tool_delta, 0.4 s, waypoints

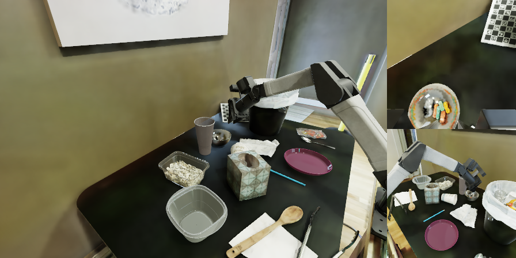R 183 410 855, -37 67 64, 92 19 34, 29. Camera 546, -1 46 89, 100 3 0

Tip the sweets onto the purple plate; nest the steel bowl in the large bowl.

R481515526496497504500
